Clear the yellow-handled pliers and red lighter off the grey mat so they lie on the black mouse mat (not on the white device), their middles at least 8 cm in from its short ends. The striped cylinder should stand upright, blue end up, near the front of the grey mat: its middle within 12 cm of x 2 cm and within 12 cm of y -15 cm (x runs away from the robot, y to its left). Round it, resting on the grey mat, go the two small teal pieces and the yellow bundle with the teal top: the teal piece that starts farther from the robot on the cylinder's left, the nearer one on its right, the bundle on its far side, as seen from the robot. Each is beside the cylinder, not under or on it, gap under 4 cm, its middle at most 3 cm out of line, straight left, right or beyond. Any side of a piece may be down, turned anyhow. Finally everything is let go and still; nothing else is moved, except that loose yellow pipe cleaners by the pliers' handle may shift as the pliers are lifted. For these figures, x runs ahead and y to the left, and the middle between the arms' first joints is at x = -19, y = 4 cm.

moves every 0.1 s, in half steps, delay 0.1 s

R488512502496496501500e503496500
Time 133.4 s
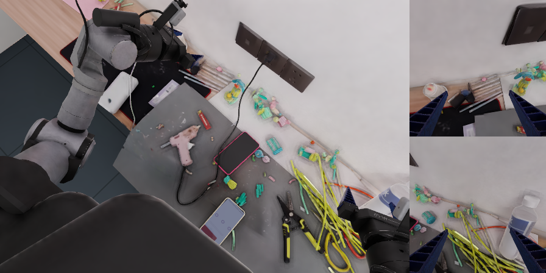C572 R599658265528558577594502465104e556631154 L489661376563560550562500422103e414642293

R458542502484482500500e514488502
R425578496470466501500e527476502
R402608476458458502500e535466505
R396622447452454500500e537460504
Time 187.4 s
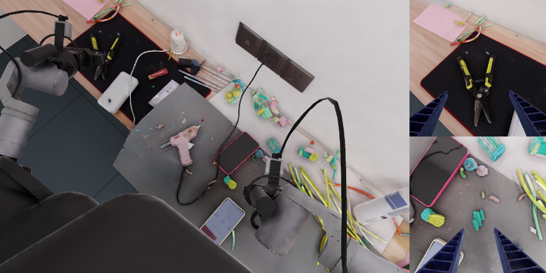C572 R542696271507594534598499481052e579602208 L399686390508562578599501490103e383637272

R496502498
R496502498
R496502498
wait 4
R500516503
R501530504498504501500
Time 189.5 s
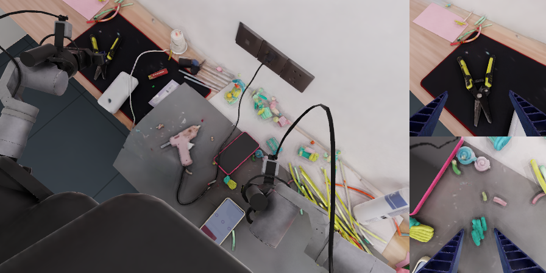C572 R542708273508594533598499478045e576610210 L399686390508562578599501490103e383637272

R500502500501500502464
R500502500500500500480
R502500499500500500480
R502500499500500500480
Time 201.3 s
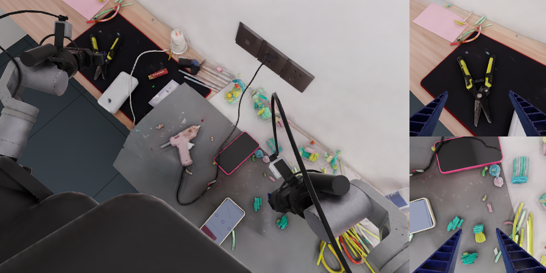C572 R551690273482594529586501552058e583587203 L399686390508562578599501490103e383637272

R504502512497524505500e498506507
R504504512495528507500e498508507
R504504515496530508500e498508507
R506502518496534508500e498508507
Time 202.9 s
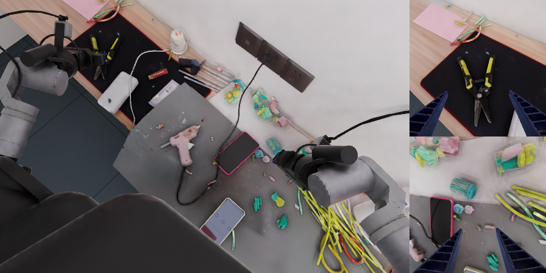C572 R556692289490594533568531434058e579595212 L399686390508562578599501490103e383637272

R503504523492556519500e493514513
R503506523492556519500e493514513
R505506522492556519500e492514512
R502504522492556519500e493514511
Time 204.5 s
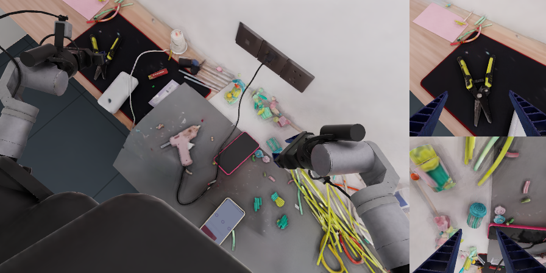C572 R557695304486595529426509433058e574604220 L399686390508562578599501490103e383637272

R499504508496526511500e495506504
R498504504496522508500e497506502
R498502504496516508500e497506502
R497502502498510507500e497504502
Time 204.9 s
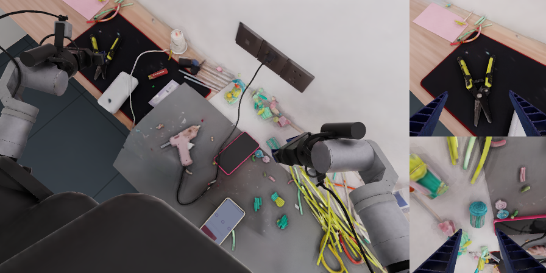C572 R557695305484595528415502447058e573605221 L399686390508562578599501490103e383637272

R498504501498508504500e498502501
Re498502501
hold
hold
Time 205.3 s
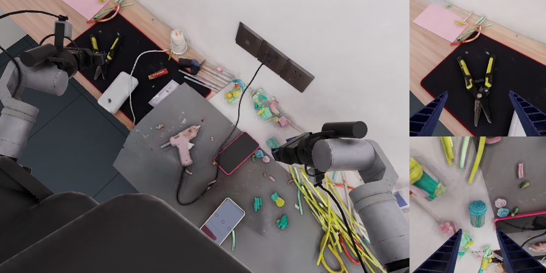C572 R557695306483595528413499450058e572606221 L399686390508562578599501490103e383637272

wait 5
R501514502500502500500
R502528503500504500500
R501536502
R501532502499502498500
R501522502
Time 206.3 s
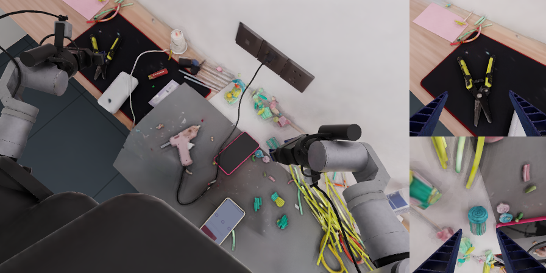C572 R557701306484595528412499452058e570608223 L399686390508562578599501490103e383637272

R501516504
R502516503
R498514501
R498512501
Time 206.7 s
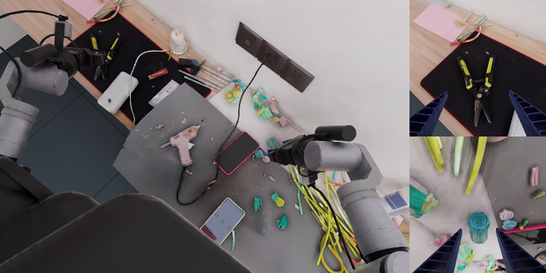C572 R557705307484595528412499453058e568611224 L399686390508562578599501490103e383637272

R500512503
R501514502
R501512502
R498506501501500502460
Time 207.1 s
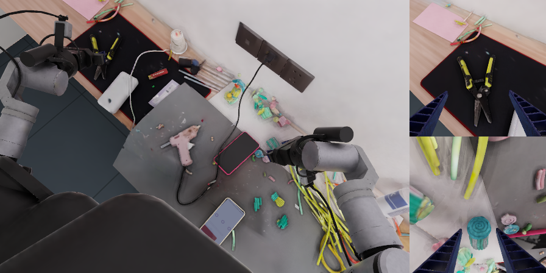C572 R557707307484595528412499453058e567612225 L399686390508562578599501490103e383637272

R500500500501500502460
R501498502502502499460
R502498503502502499475
R503498500500498500477
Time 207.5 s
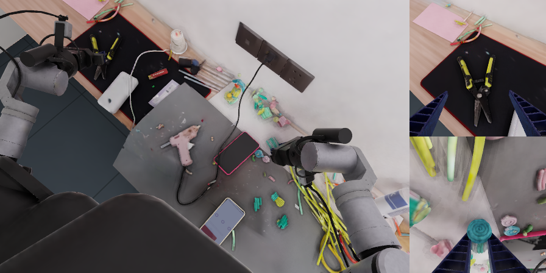C572 R556708307484595529411499453025e567613225 L399686390508562578599501490103e383637272

R503498500500500500477
R498498501500500500477
hold
hold
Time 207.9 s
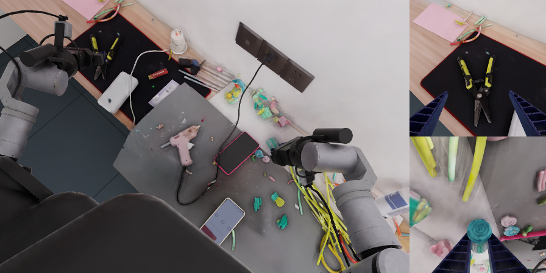C572 R557708307484595528412499453025e567612224 L399686390508562578599501490103e383637272

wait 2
R500472500501496494490
R502444499501490489490
R499444493503482482490
R496456485504478479490
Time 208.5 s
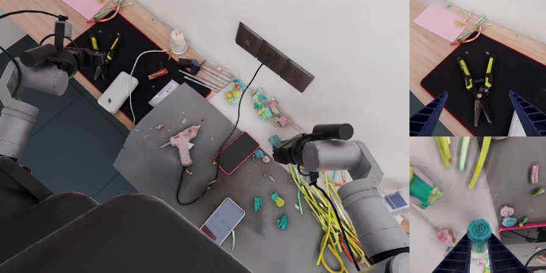C572 R557701307489595529414505449025e570608223 L399686390508562578599501490103e383637272

R493472478504472476490
R496482475504472473490
R492486473504472473490
R492484473504472473490
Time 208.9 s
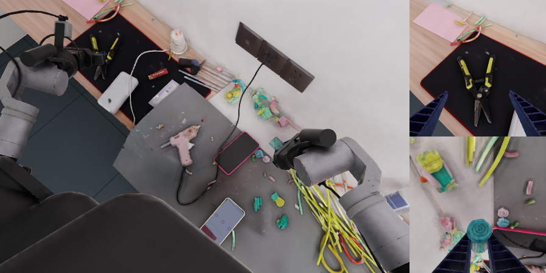C572 R557695303501595531428523435025e574601220 L399686390508562578599501490103e383637272

R493486472504472473490
R493486472504472473490
R493486472504474473490
R493486472504474473490
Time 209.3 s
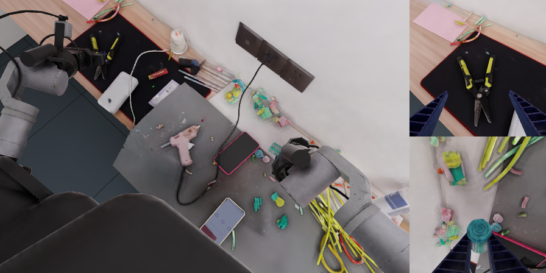C572 R557691299514592537449539423025e577597217 L399686390508562578599501490103e383637272

R493488472502474473490
R493486472502474473490
R494486474504472473490
R493488472504472473490
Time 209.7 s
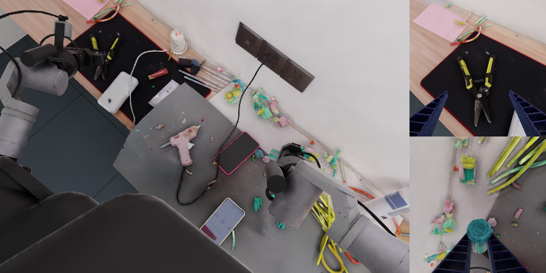C572 R556688294524586544474549417025e578595215 L399686390508562578599501490103e383637272

R494494469503474475490
R494498469503474475490
R495504468503474472490
R493508465503474475490
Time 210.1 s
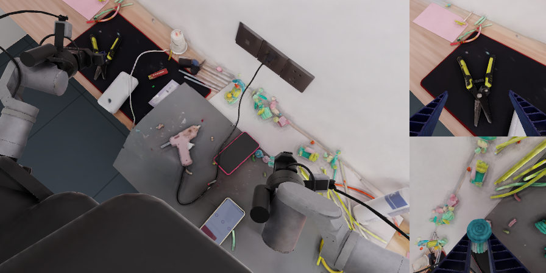C572 R556685290532578553502556417025e579595213 L399686390508562578599501490103e383637272

R491512463503474475490
R495510465502474473490
R493510465502474473490
R492508468503474475490e503540462
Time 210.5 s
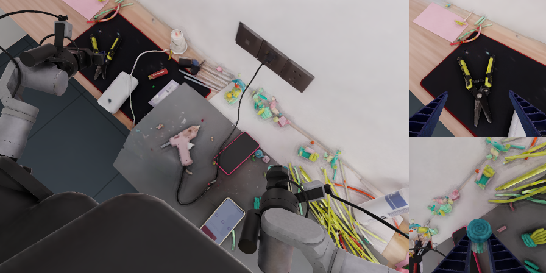C572 R555686284536569563529555422025e579599210 L399686390508562578599501490103e383637272

R490512465501474476490e504546451
R495510465504478476490
R495510465503476475490
R497510464502474473490
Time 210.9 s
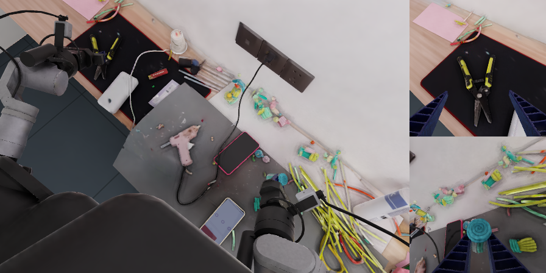C572 R553686279535559573555550433025e580605202 L399686390508562578599501490103e383637272

R497508467503474472490e499530444
R495510465502476473490e499534434
R497512464503478478490
R496508470504476476490
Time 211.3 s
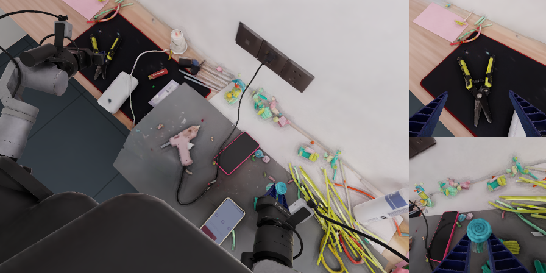C572 R552687273531549581576538447025e580610193 L399686390508562578599501490103e383637272

R497512464502474473490
R495512465503474472490e495512445
R497512467503474472490e494512438
R499510467503476475490
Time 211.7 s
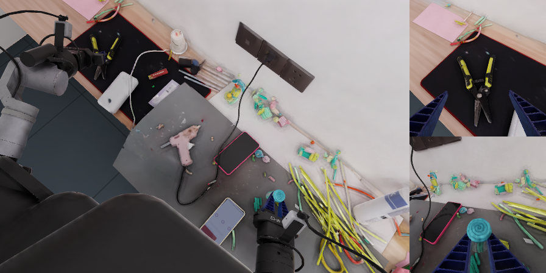C572 R551687268523540589591522466025e579611186 L399686390508562578599501490103e383637272

R499510470503478475490
R497516467501478476490
R496528470501482482490e488514456
R499540473500488487490e482524455
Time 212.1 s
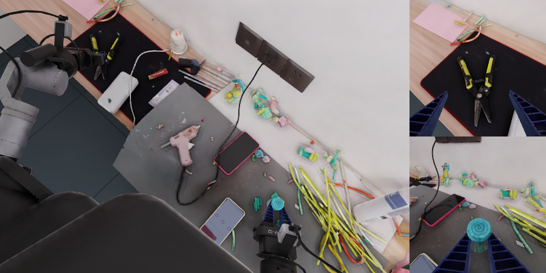C572 R550689263514533593598506483025e579612180 L399686390508562578599501490103e383637272

R505528483499496493490
R499524493
R496522495502498499490
R497522492e484520470
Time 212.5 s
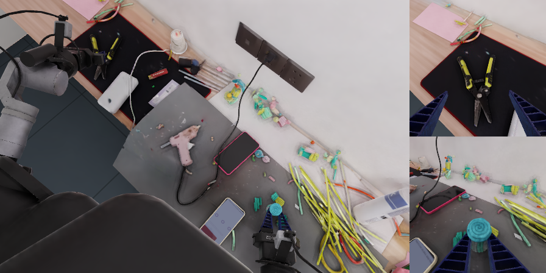C572 R550695260512533594599501487025e576615175 L399686390508562578599501490103e383637272

R498520491499498498490e483516462
R504516492
R505510496
R499510498
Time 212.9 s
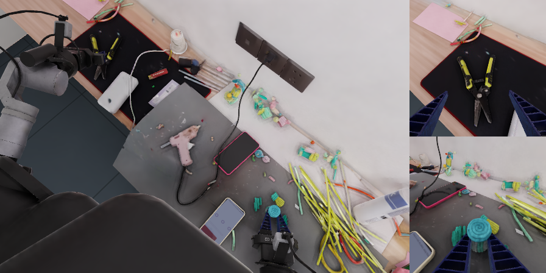C572 R550698259511533594599500488025e574618171 L399686390508562578599501490103e383637272

R496512498e488512484
R498514497e487514480
R499512496
R499506498
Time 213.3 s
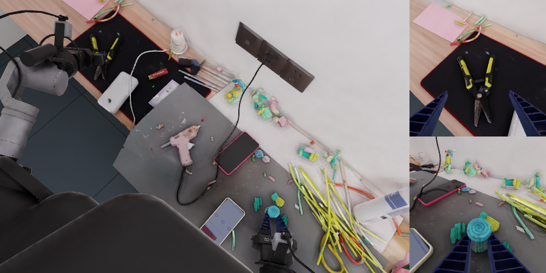C572 R550700259511533594599500488025e572620169 L399686390508562578599501490103e383637272

hold
hold
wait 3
R497500500500500500527
R497500500500500500527
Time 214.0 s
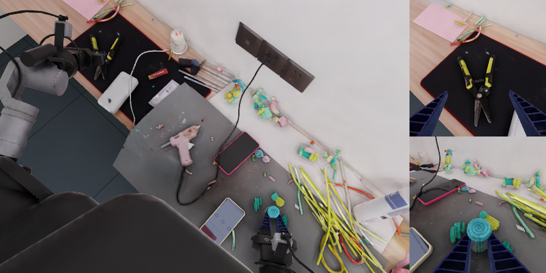C572 R550701258511533594599500488027e572620169 L399686390508562578599501490103e383637272

R500500500500500500520
hold
hold
hold
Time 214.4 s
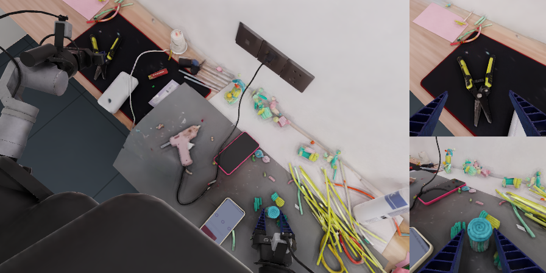C572 R550701258511533594599500488050e572620168 L399686390508562578599501490103e383637272

hold
R499480486
R496460472
R496444463499500498514
R495434461500500500514
R495426461501500502532
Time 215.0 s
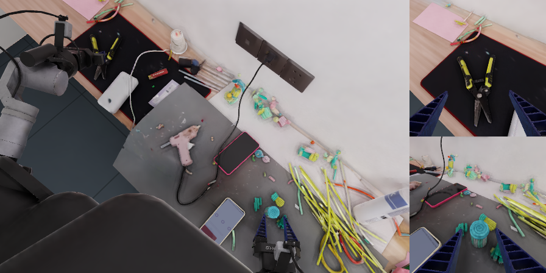C572 R549691253511532594599499488060e574613164 L399686390508562578599501490103e383637272

R494424464500500500526
R496434472500500500528
R497446477498500501517e497450467
R499474486498502501508e494474477
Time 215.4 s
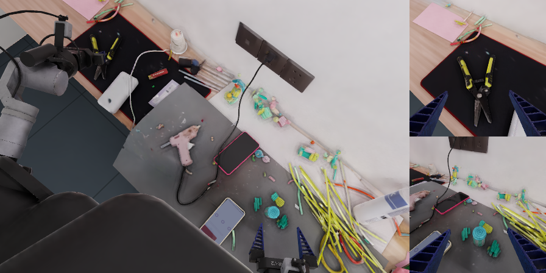C572 R548677247511532594599500489099e576601158 L399686390508562578599501490103e383637272

R499492496
hold
hold
hold
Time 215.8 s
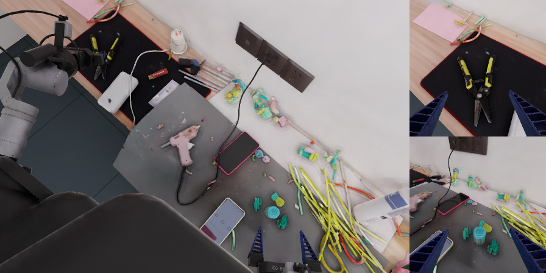C572 R548675245511533594599500488103e575598155 L399686390508562578599501490103e383637272

hold
hold
hold
hold
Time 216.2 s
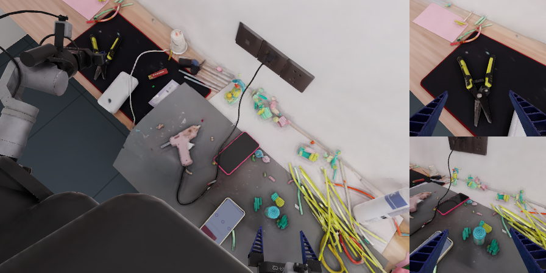C572 R548675245511533594599500488103e575598155 L399686390508562578599501490103e383637272

hold
hold
hold
hold
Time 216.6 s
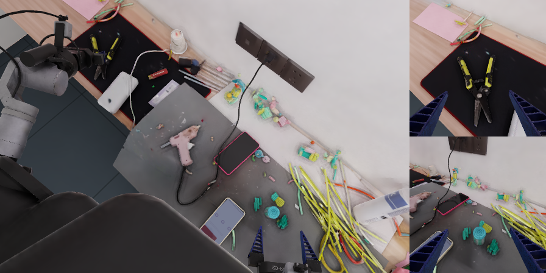C572 R548675245511533594599500488103e575598155 L399686390508562578599501490103e383637272

hold
hold
hold
hold
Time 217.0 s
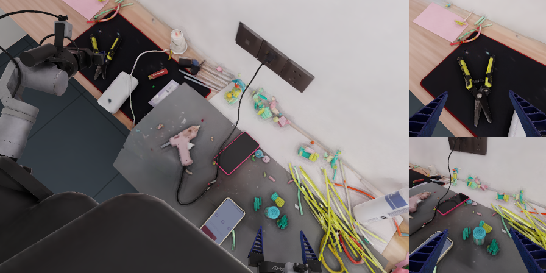C572 R548675245511533594599500488103e575598155 L399686390508562578599501490103e383637272

done
